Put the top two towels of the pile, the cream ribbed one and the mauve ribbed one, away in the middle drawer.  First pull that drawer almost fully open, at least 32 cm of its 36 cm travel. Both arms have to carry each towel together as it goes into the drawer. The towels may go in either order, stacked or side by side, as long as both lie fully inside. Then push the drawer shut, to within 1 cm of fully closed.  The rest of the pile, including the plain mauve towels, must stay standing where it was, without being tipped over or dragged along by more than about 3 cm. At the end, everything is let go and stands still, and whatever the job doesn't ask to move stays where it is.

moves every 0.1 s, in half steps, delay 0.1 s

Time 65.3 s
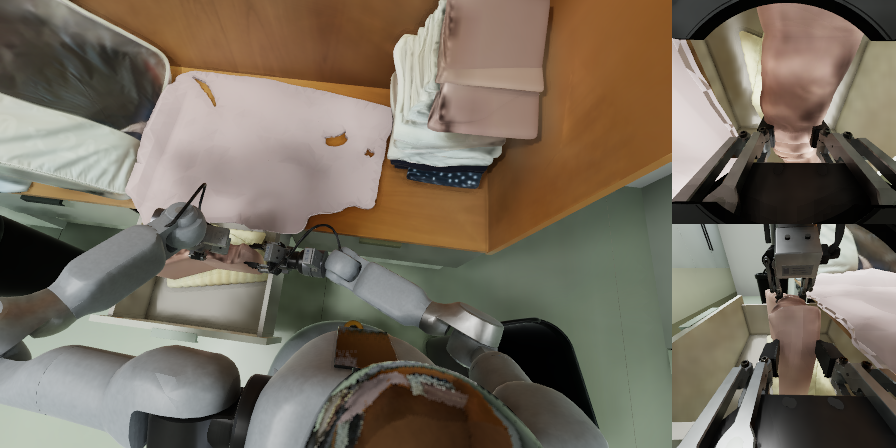C573 R434744308404524515515499599044e577695250 L406749312482598505487502401035e374632244

R502504496
R502504498
R502504498
R500504498
hold
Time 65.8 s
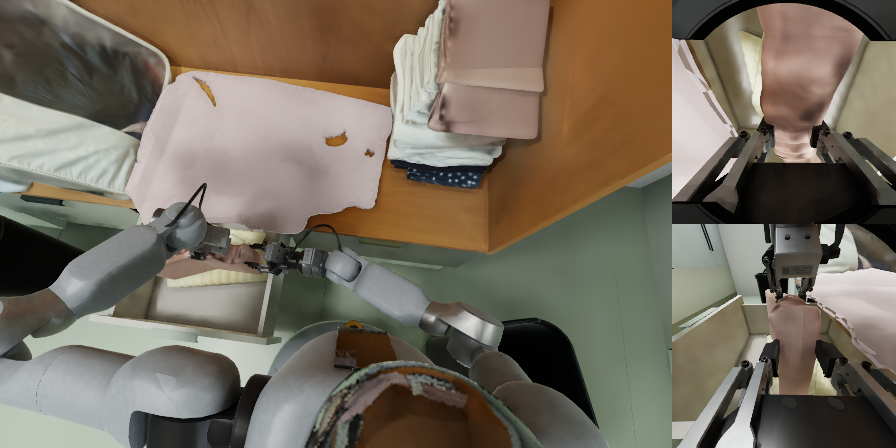C573 R434744308404523515515499599044e577695251 L406749312482598505487502401035e374632244

hold
R500502498500498500526 L500498502502500502506
R500502498500500500526
R500500500500500500523
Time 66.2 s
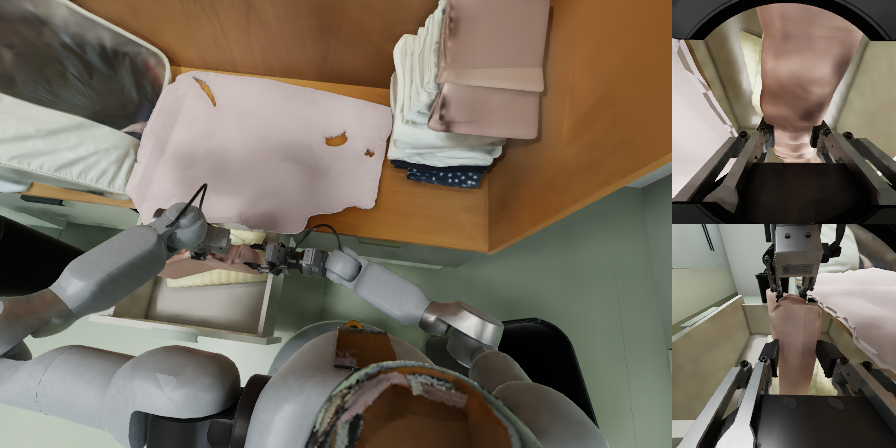C573 R434744308404524515515500599053e577695251 L407749312482598505487502401036e374632244

R500496502500500500508 L496500502500498500506
R500496502 L496500502
R500496502
hold
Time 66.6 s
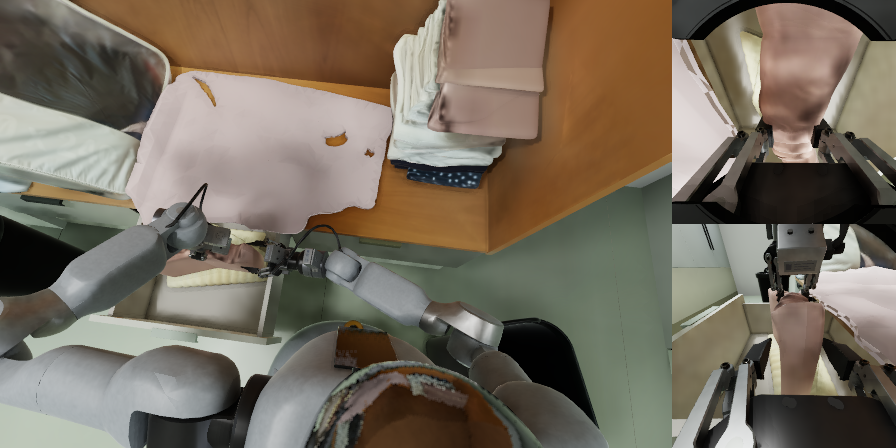C573 R434745308404524514515500599069e578695251 L406749312482598505487503401038e374632244

hold
R526488494
R549478489
R561470486 L500504500516500497500
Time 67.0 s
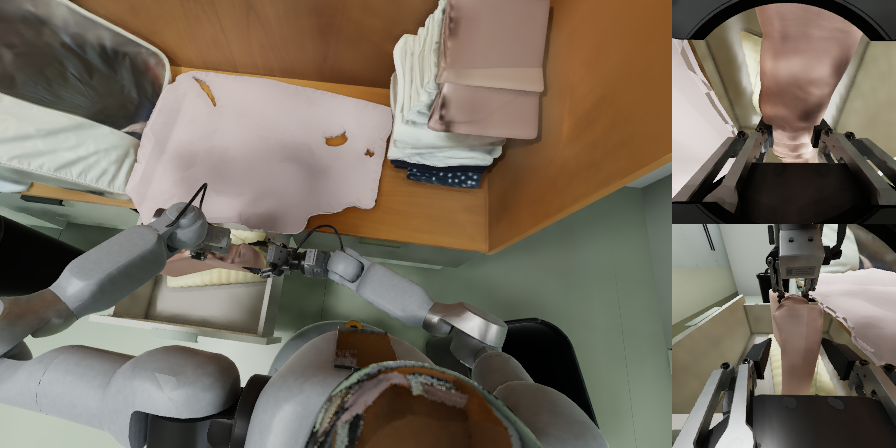C573 R437743307404524514515500599069e581694250 L406749312482598505487503401038e374631244

R557460483 L502508502532502494500
R553448485500500502509 L505508490530504494500
R551444487500500502509 L513512483526504494500
R535450490500500502507 L509510489520504495500
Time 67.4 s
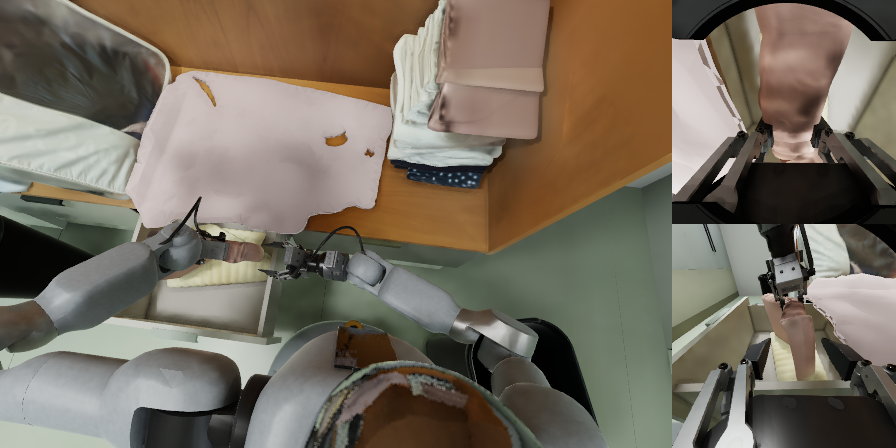C573 R450736305404524515515500599073e594692246 L406750315485596526487524404038e373623240

R533450490500500502512 L507508490518504495500
R537444490500498502511 L506508494522504495500
R542440494500500500508 L508508492522504495500
R542436496502500500513 L507508490522504495500
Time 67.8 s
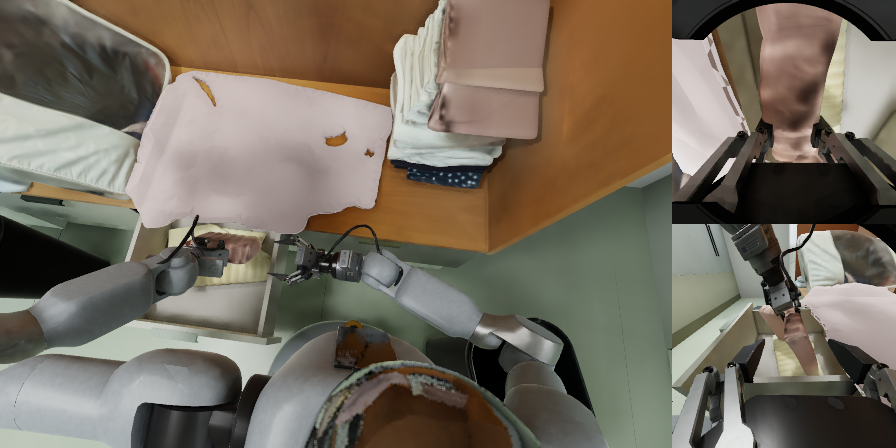C573 R458727303404524514515500599087e604689243 L407751315489590541486540409038e373618239

R540434494502500502511 L506508492522506493500
R542438496502500502508e537484476 L506510492522506493500
R524462497e519494481 L502510494528504494500
R506484500 L504512496532506492500
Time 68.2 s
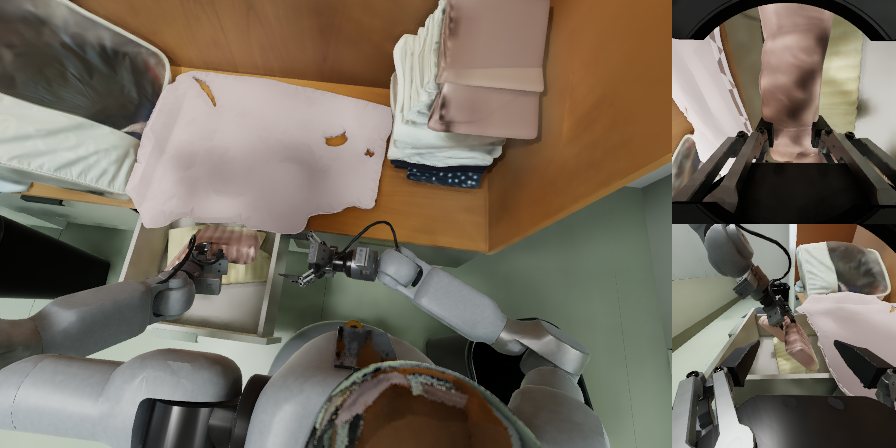C573 R466715302404523515515499599098e612685240 L408752315495582558485556419038e373617239

L503532486525506491500
L495548482518506493500
L493556480516506495500
L491554482518504495500
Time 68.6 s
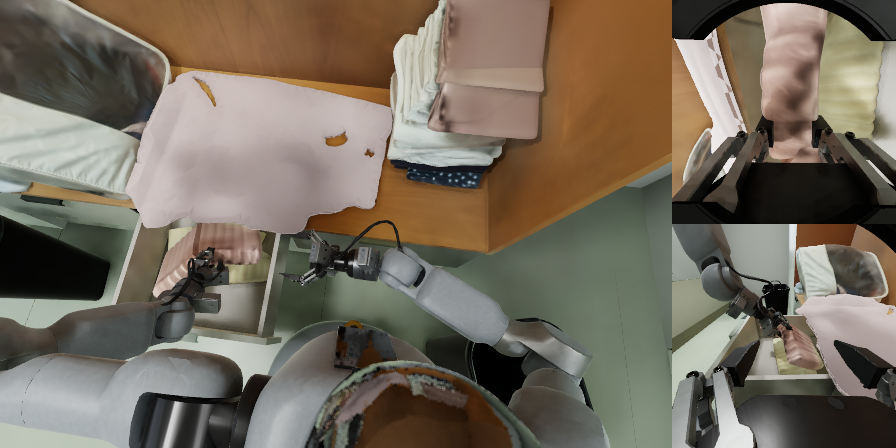C573 R466714302404523515515499599098e613685240 L410758314502570571487571431038e373625239

L493546488504504500516
L494536492492504504516
L498528498490502505521
L502534492488502503513
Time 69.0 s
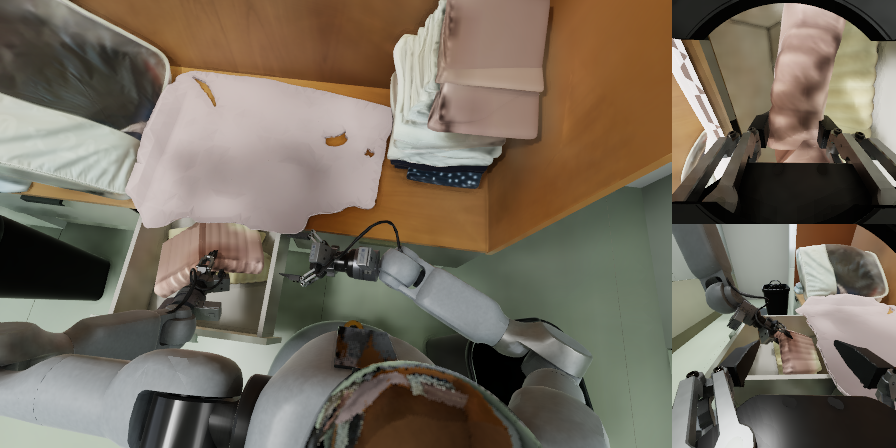C573 R466714302404523515515499599098e613685240 L408766312504569572486572432053e374633238

L499538490488504505518
L498538492488504505512e503522490
L500540492488502505518e505526488
L498542492488502505512
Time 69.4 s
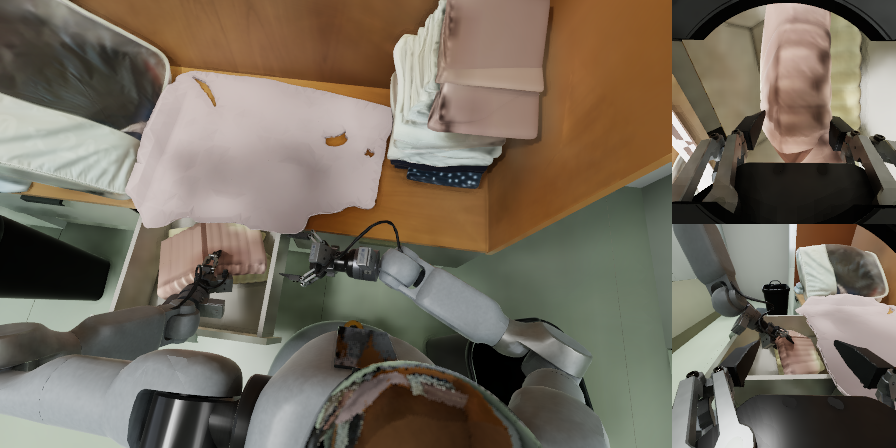C573 R466714302404523515515499599098e613685240 L408774311503575566483565426074e375637238

L500544494488502505517
L498544498488502505512
L500548498486502505512
L498550496486502505507
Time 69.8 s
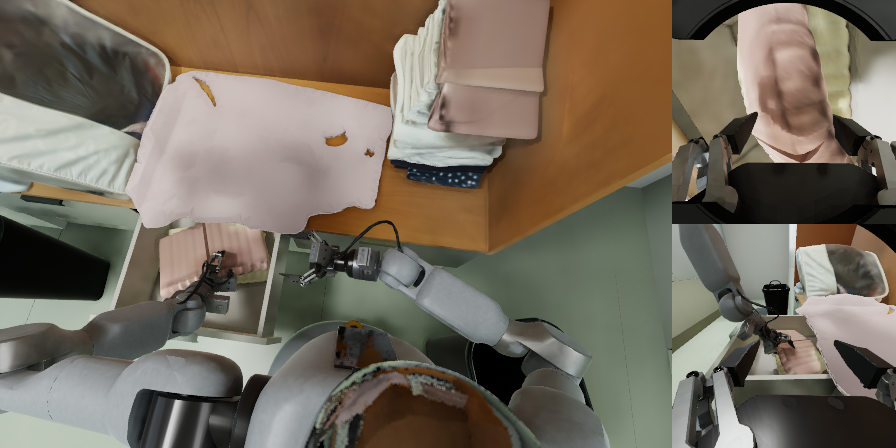C573 R466714302404523515515499599098e613685240 L408782310501581559480558421093e376642237

L497520490494502502500
L497490482
L498476474
L504474474
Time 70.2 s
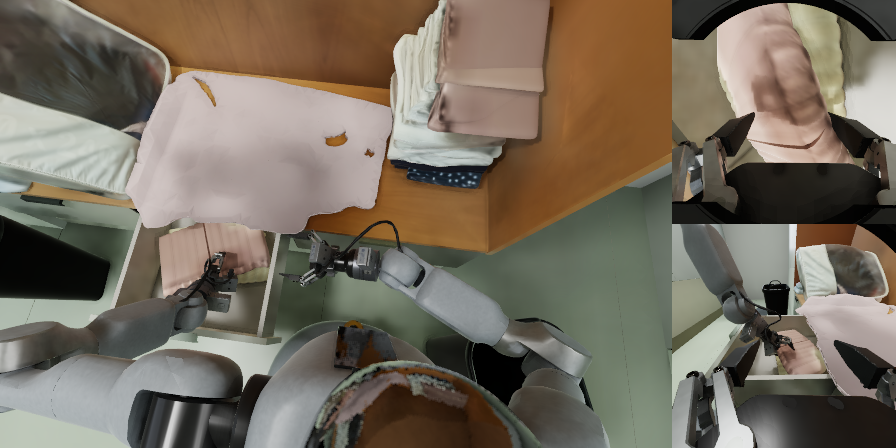C573 R466714302404523515515499599098e613685240 L408784309499583556479555419098e376644238

L507480476
L507484480
L505488484
L503490484
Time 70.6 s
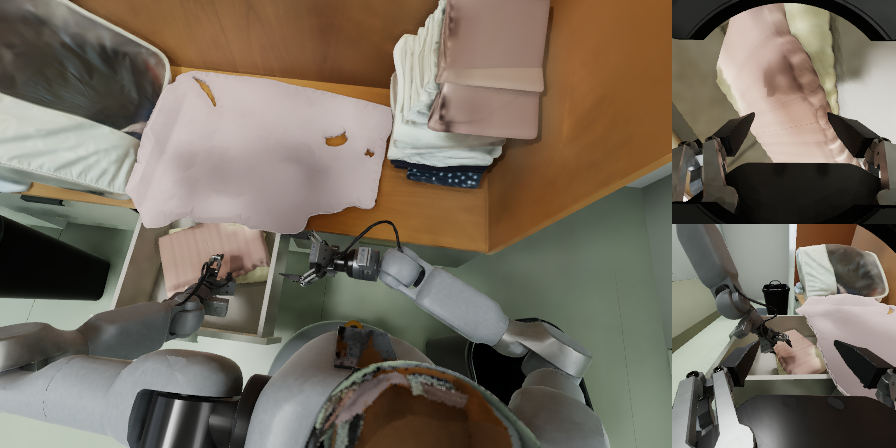C573 R466714302404523515515499599098e613685240 L408780306500583556478555419098e375639237

L505492484
L503492484
L503492484
L503492484
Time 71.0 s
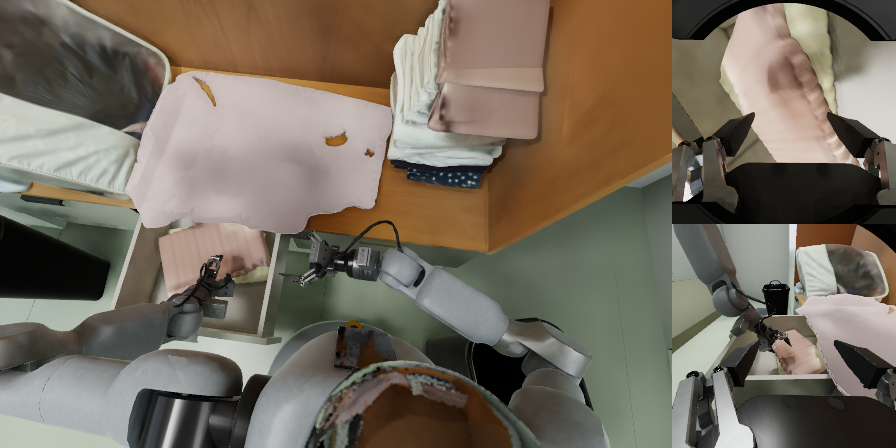C573 R466714302404523515515499599098e613685240 L408778305500583557479555419098e374637237

L503496486
L503502488
L501504490
L501504490
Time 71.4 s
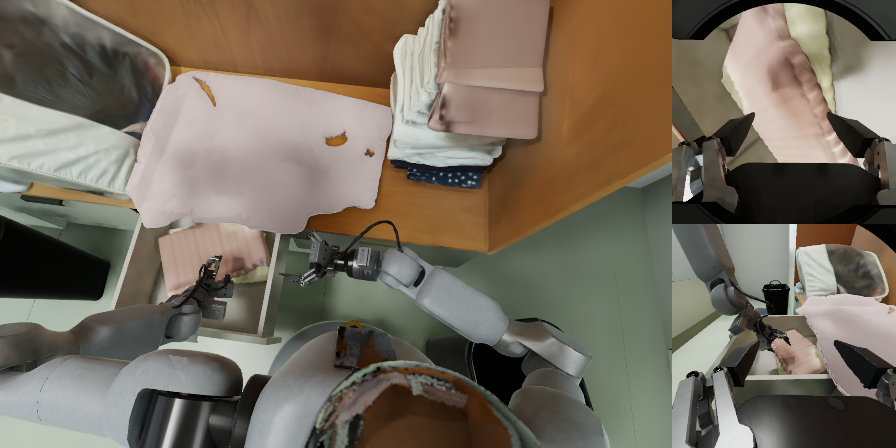C573 R466714302404523515515499599098e613685240 L408777304500583556478555419098e374635238

L503504490
L503504490
L502502494
hold
hold
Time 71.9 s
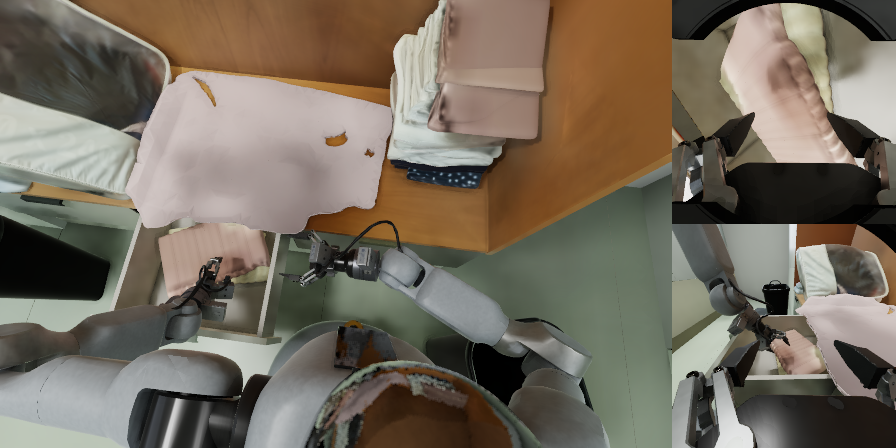C573 R466714302404523515515499599098e613685240 L408777303500583556478555419098e374633238

hold
L487464479498500500492
L472428460498500500492
L467412450500500500486
L477414447500502498490
L477416445498502498486
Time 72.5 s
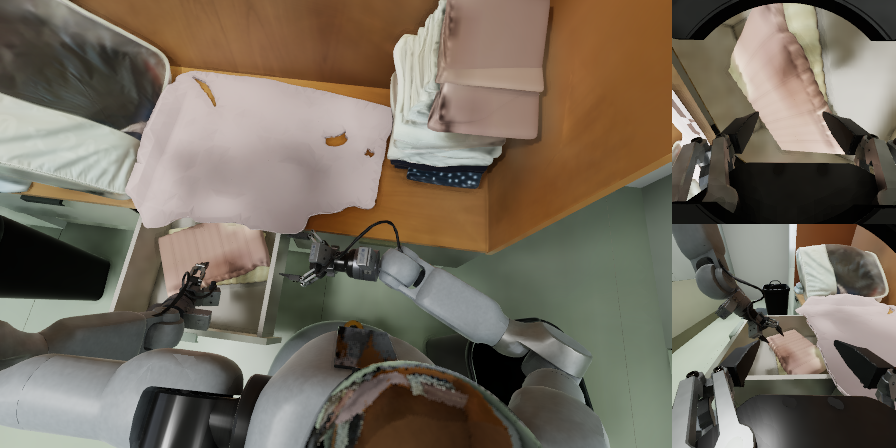C573 R466714302404523515515499599098e613685240 L402763296499583556479555419086e373617240

L473414449498500498490
L475418447498500498486
L473420445500500500490
L478444437498498498479e524438535
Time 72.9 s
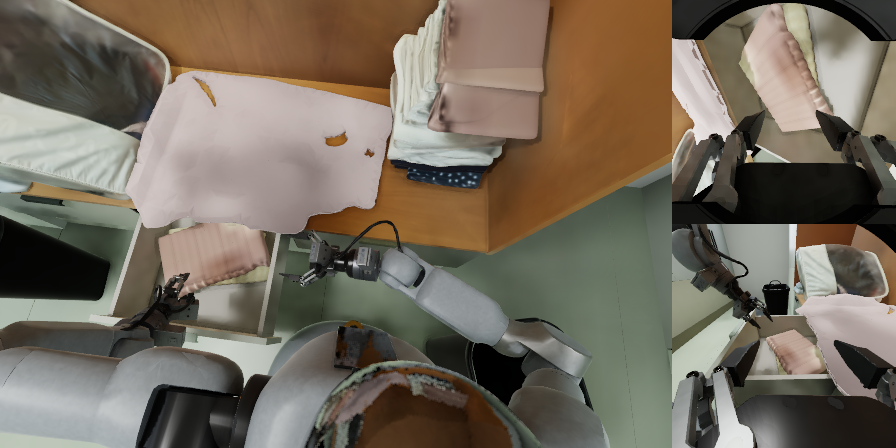C573 R466714302404523515515499599098e613685240 L395745286500583556479555419070e376597244

L484466431498496496483e518464531
L489482443498498498489
L487492441496496498478
L488498435498496496480
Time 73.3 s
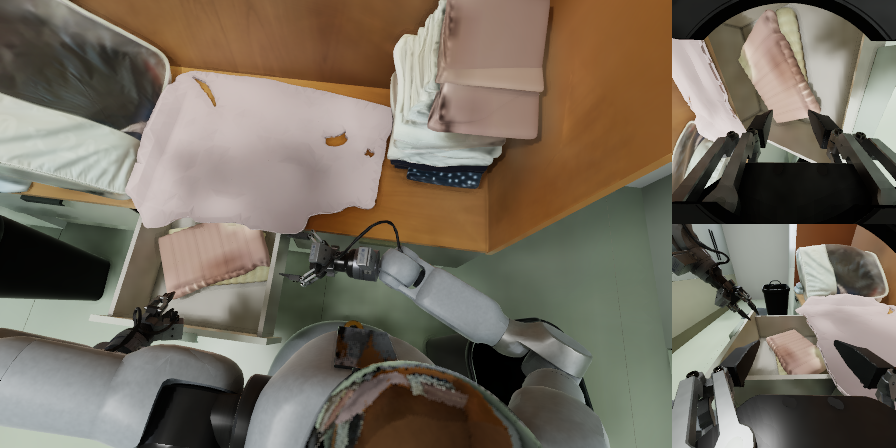C573 R466714302404523515515499599098e613685240 L391738274500583555481554418049e379589249

L486502427498496498486
L484504427498496498478
L486502429498496496481
L486502429498496496486
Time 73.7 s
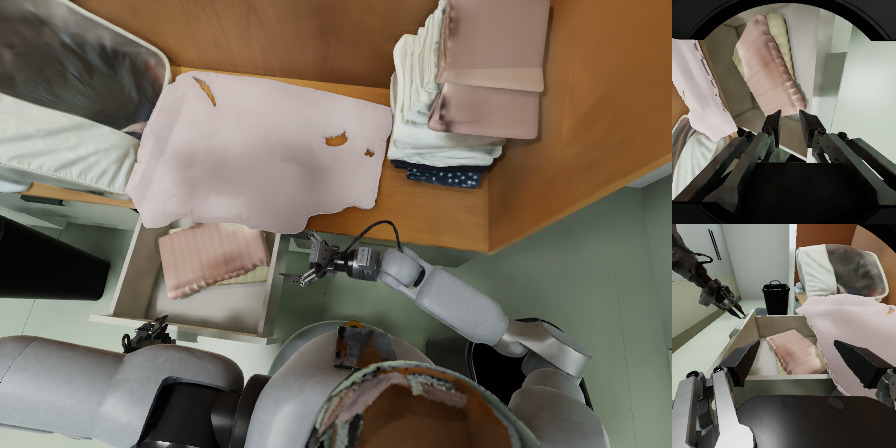C573 R466714302404523515515499599098e613685240 L389738260500584555486554417022e378592249

L486516433498498498482
L486530435498498498485
L489524457498498498493
L493540476
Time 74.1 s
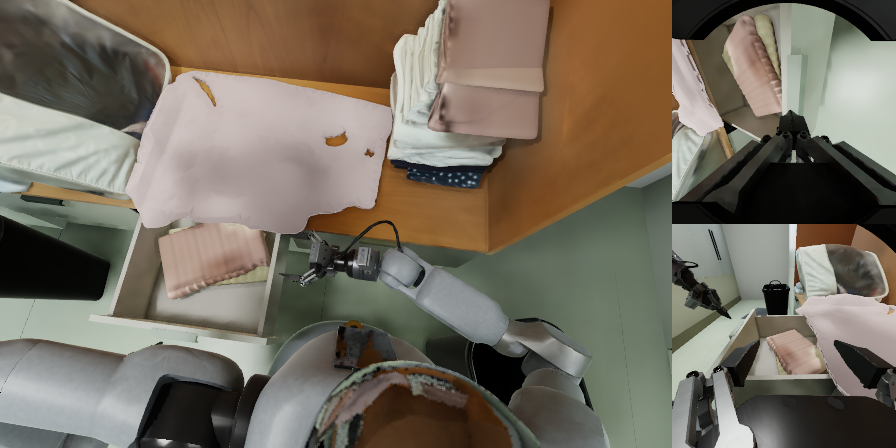C573 R466714302404523515515499599098e613685240 L387741247500584554489553416000e376600247

L495562490
L496566494
L493542510
L493528520
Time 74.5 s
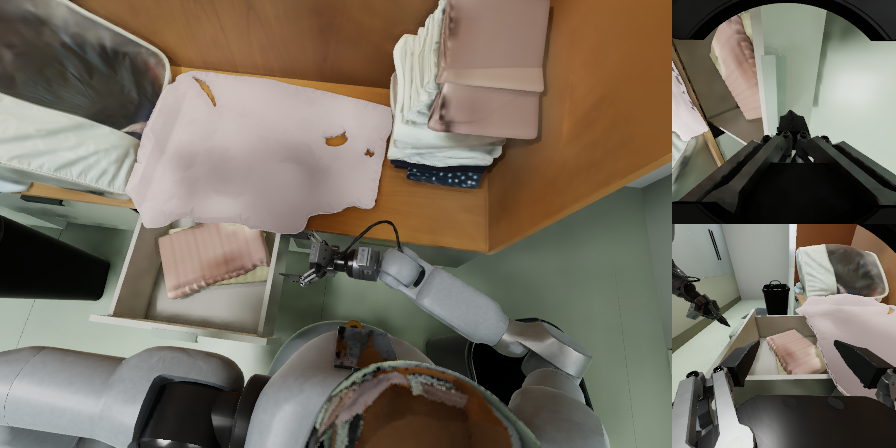C573 R466714302404523515515499599098e613685240 L387752244500585553490553416000e374608244

L498514526
L499506524
L499500524
L502500526
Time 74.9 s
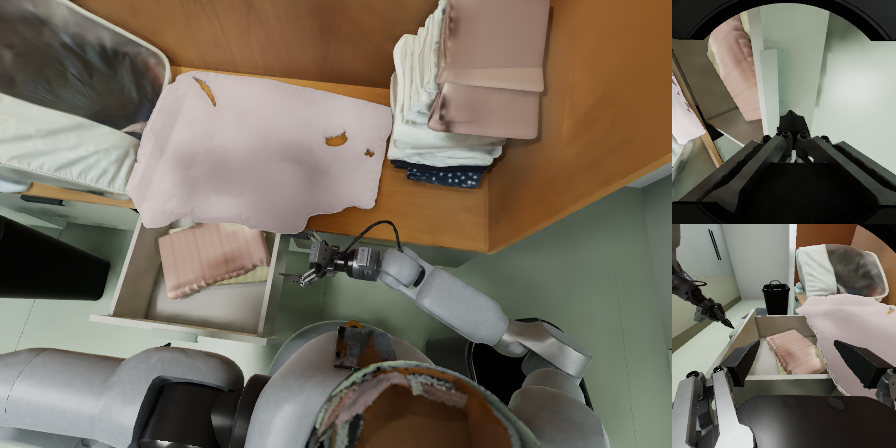C573 R466714302404523515515499599098e613685240 L386754248500585553490553416000e373610243

L503500524
L503500524
L504498536
L507498550
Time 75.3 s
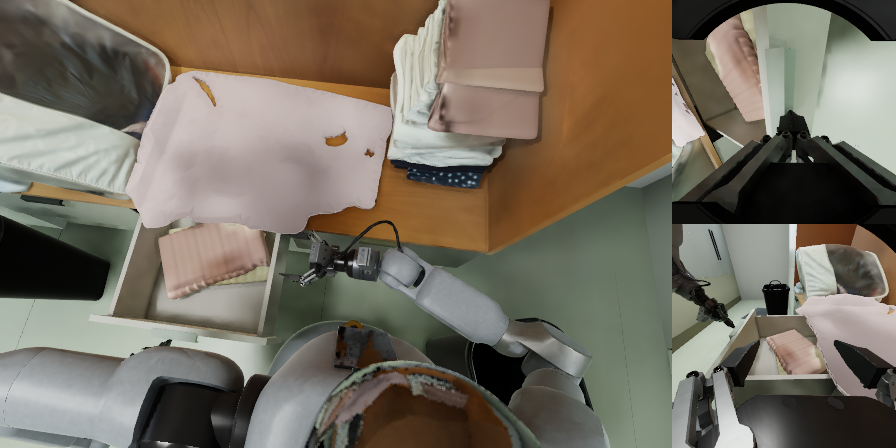C573 R466714302404523515515499599098e613685240 L386755250499586551490551415000e374608243

L508496570506500500500
L511496582506500500500
L511494593512502499500
L512494597516502499500e500502506
